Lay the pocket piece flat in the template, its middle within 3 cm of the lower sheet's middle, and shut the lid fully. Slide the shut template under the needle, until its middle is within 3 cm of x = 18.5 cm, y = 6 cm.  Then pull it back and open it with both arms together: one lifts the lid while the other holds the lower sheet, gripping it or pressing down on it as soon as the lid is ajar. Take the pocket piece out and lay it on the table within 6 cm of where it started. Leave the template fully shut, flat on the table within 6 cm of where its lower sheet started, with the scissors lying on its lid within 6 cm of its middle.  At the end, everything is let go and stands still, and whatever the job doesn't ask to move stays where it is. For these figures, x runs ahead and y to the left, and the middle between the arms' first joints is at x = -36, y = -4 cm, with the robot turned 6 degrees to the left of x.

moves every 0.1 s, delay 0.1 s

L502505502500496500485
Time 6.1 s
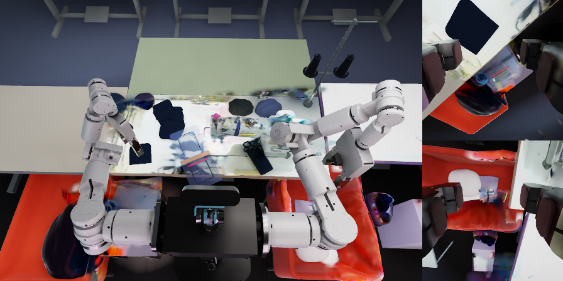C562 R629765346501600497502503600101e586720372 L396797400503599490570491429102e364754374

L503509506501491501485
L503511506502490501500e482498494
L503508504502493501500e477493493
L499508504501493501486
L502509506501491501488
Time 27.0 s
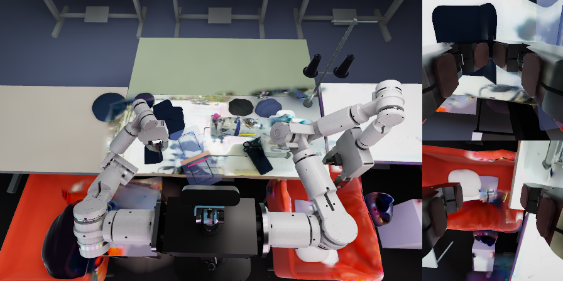C562 R629765346501600497502503600101e586720372 L426835414502600500599498510016e379775369

L513495501
L513495501500501500500
L513494501
L512494501500501500500
L513493501500502500500
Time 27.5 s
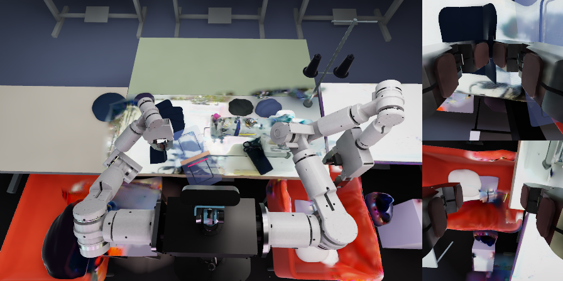C562 R629765346501600497502503600101e586720372 L432832415502600500600499509016e385773371

L513493501
L512493501500501500500
L510494501
L511494501500502500500
L512494500
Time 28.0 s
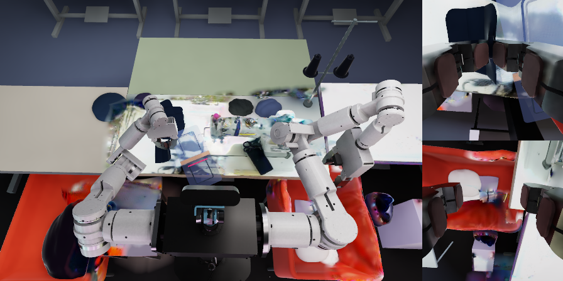C562 R629765346501600497502503600101e586720372 L438829415501600500600499507016e390770373

L512493501
L512493501500502500500
L513493501
L508496500
L509498500500505500500
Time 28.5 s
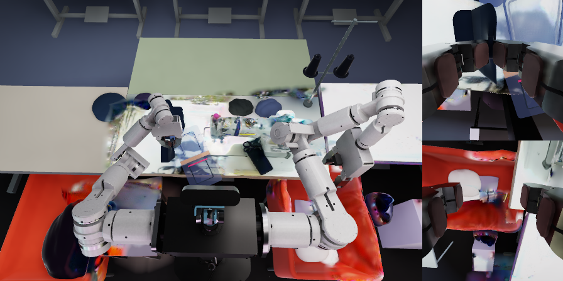C562 R629765346501600497502503600101e586720372 L444826415501600500600499504016e394767375

L512499501500509500500
L513498501500509500500
L513498501500508500500
L513499501500508500500
L513500500500510500500
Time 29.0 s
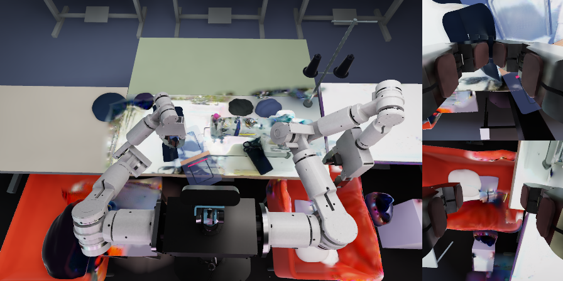C562 R629765346501600497502503600101e586720372 L450825415500600499599499488016e398764376

L514501501500510500500
L511501501500507500500
L510501500500508500500
L513501500500510500500
L514501501500510500500
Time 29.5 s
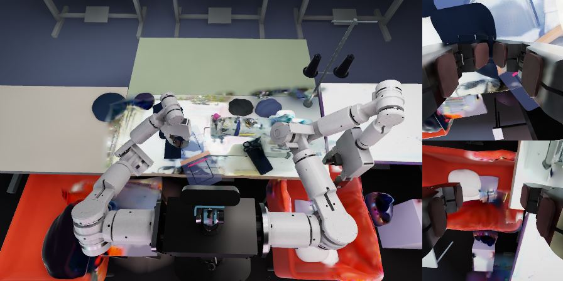C562 R629765346501600497502503600101e586720372 L456826415500600499596499471016e401761377

L510500501500507500500
L511500499501508500500
L513501498501510500500
L514502498500510500500
L510501499500507500500
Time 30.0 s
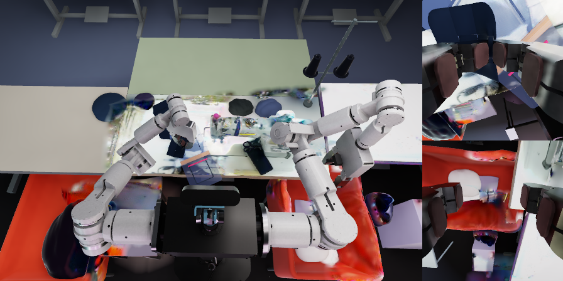C562 R629765346501600497502503600101e586720372 L463827414501600499589499454016e404760378

L509502496500507500500
L510502493500509500500
L511502491500509500500
L511503491500508500500
L506502495500505500500
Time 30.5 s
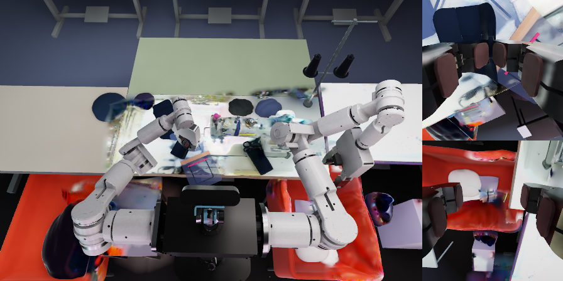C562 R629765346501600497502503600101e586720372 L468827411500600500581500442016e407759378

L505501494500504500500
L507503490500506500500
L508503489500507500500
L508503489500507500500
L508503489500507500500
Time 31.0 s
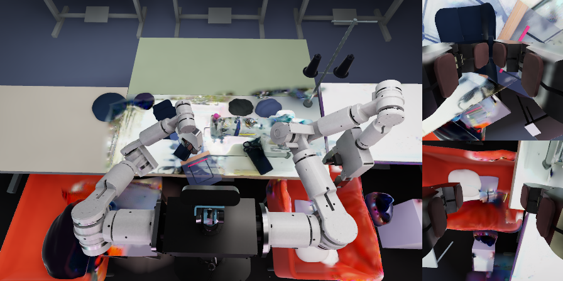C562 R629765346501600497502503600101e586720372 L472828407501600500574500433016e408760377

L506503491500505500500
L506502491500504500500
L506503489500505500500
L506503488500506500500
L507503488500506500500
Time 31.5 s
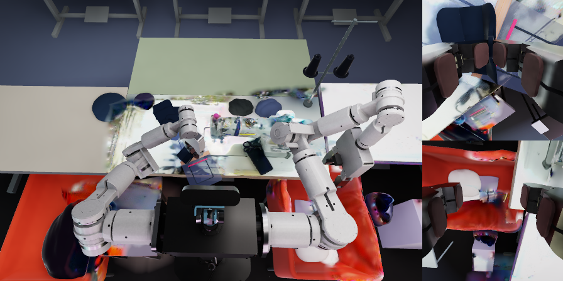C562 R629765346501600497502503600101e586720372 L475830401501600500567499426016e410762376

L507503488500506500500
L507504488500506500500
L504502493500503500500
L504502493500503500500e507506496
L506503490500506500500e509507495
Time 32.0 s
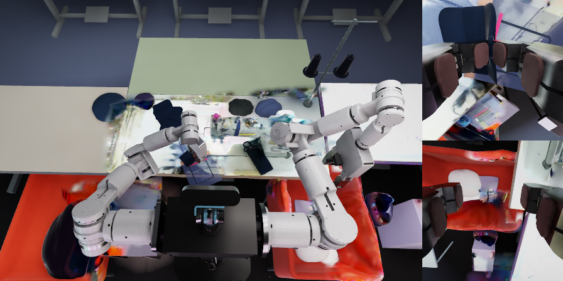C562 R629765346501600497502503600101e586720372 L478831396501600500560499420016e412764375

L508503488500506500500
L507503488500506500500
L507503487500506500500
L506503488500506500500
L504502493500504500500
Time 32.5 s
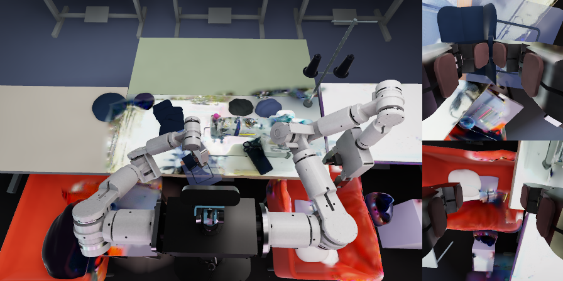C562 R629765346501600497502503600101e586720372 L481833389501600500551500414016e414767373

L504502493500503500500
L506503490500505500500e509507495
L506504489500506500500e510508494
L507504487500506500500
L507504488500505500500
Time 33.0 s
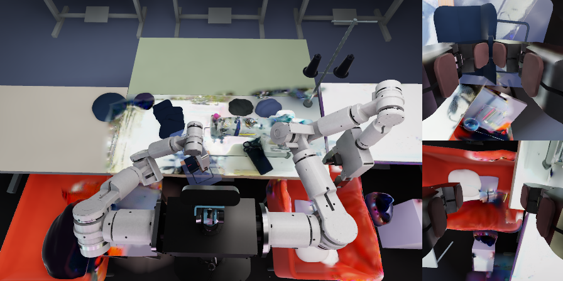C562 R629765346501600497502503600101e586720372 L484834384501600500543500410016e417769371

L505503491500504500500
L504504492
L505505489
L506506488
L506505489e509510492
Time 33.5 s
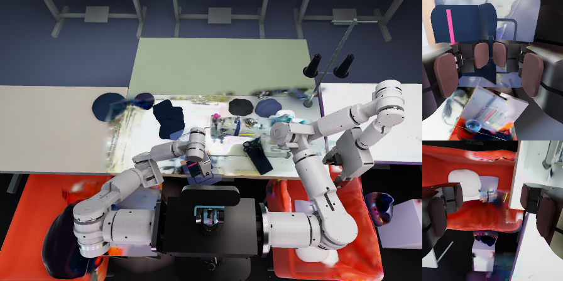C562 R629765346501600497502503600101e586720372 L486837378500600500539500408016e419772369

L504503493e508509492
L503504493
L503505492
L504504492
L504503493
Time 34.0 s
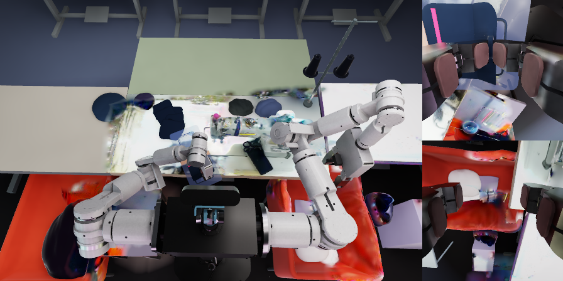C562 R629765346501600497502503600101e586720372 L488839374500600500539500408016e422775366

L503504494
L502504494
L502502496e506506494
L502502496e507506494
L502502495
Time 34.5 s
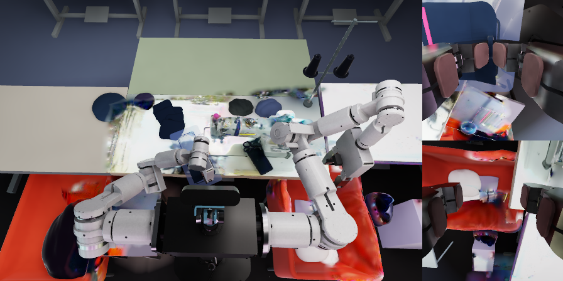C562 R629765346501600497502503600101e586720372 L489841371500600500539500408016e423777365

L502502496
L502502496
L502502497
L501501497
L501501497
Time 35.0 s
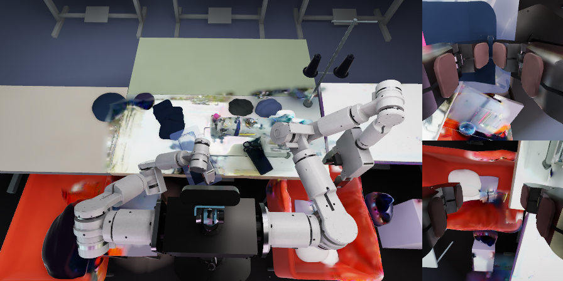C562 R629765346501600497502503600101e586720372 L490842370500600500539500408016e424779363

L501501498
L501501498e505505495
L501501498e505505495
L502502497
L501501498
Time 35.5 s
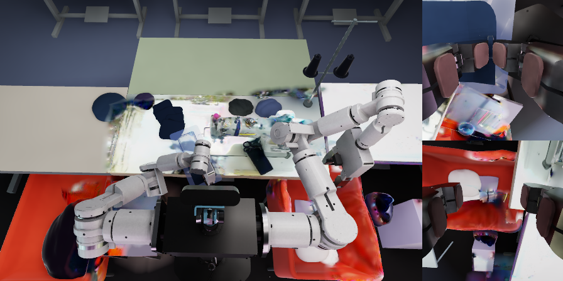C562 R629765346501600497502503600101e586720372 L490842368500600500539500408016e425780362

L501501498
L501501498
L501501498
L501501498
L501501498
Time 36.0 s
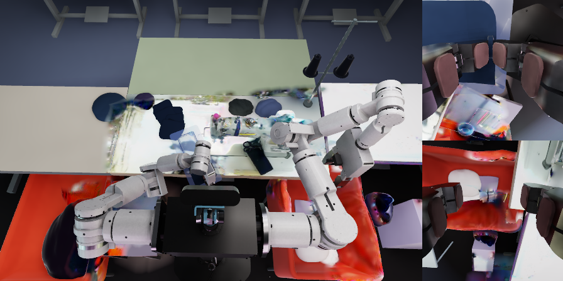C562 R629765346501600497502503600101e586720372 L491843368500600500539500408016e425780361

L501501498
hold
hold
hold
hold
L500500500500500500513
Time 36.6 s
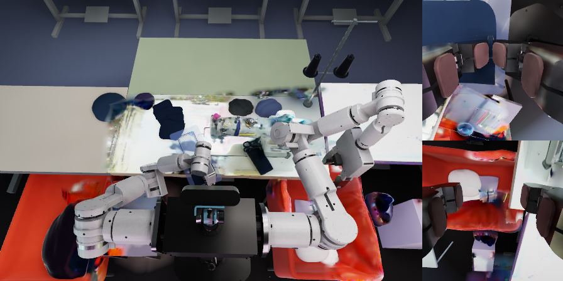C562 R629765346501600497502503600101e586720372 L491843367500600500539500408016e426781361

L500500500500500500513
hold
L500500500500500500505
hold
hold
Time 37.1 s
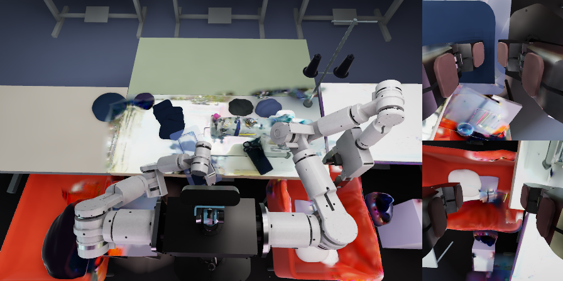C562 R629765346501600497502503600101e586720372 L491843367500600500539500408024e426781361

hold
L500500500500500500507
hold
hold
hold
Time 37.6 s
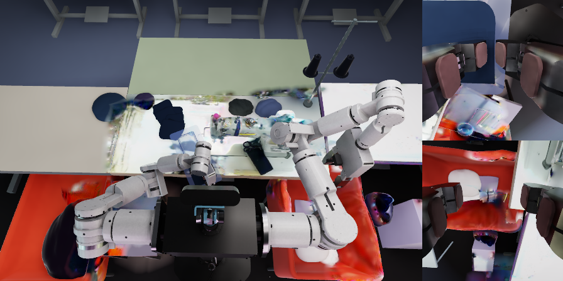C562 R629765346501600497502503600101e586720372 L491843367500600500539500408023e426781361

L500500500500500500506
hold
hold
hold
L500500500500500500506
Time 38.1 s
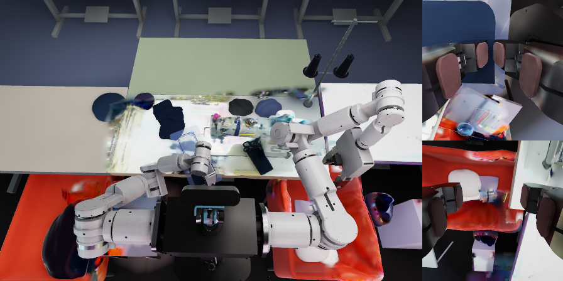C562 R629765346501600497502503600101e586720372 L491843367500600500539500408031e426781361

hold
hold
hold
hold
hold
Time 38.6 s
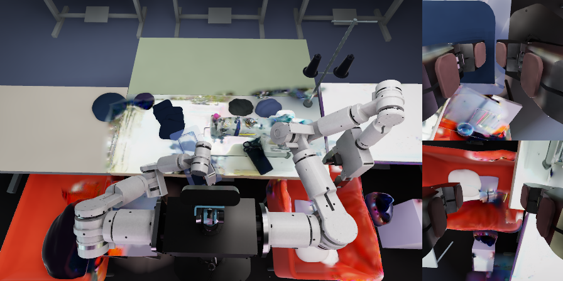C562 R629765346501600497502503600101e586720372 L491843367500600500539500408032e426781361

hold
hold
hold
L500500500500500500505
hold
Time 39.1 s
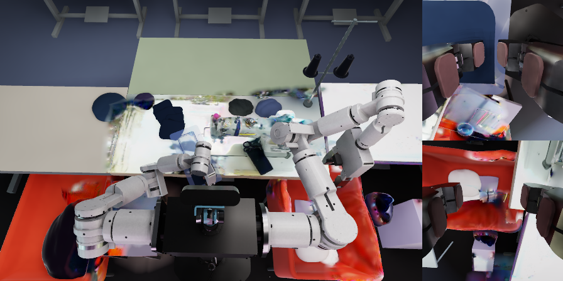C562 R629765346501600497502503600101e586720372 L491843367500600500539500408031e426781361

hold
hold
L500500500500500500506
hold
hold
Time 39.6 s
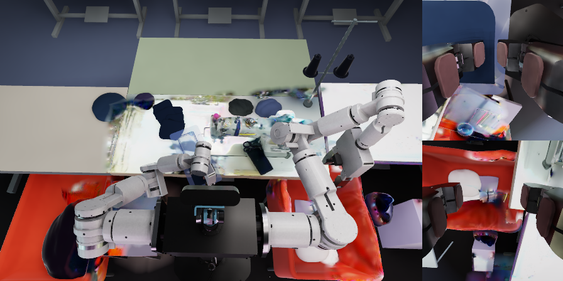C562 R629765346501600497502503600101e586720372 L491843367500600500539500408024e426781361

hold
L500500500500500500506
hold
hold
hold
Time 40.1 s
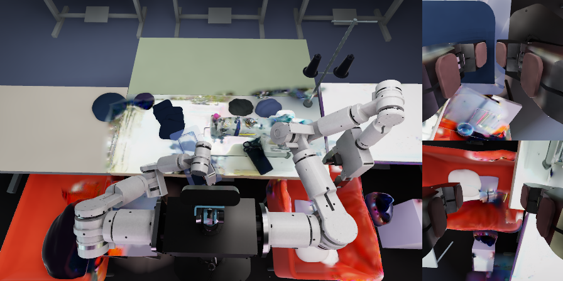C562 R629765346501600497502503600101e586720372 L491843367500600500539500408021e426781361

L500500500500500500506
hold
hold
hold
L500500500500500500505
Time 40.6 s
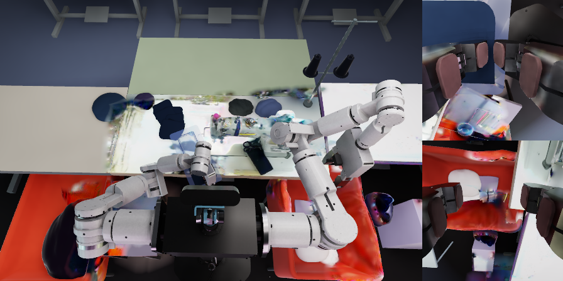C562 R629765346501600497502503600101e586720372 L491843367500600500539500408026e425780361

L500500500500500500505
L493493510500500500504
L486485521500500500507
L484481527500499500509
L484481526500499500508
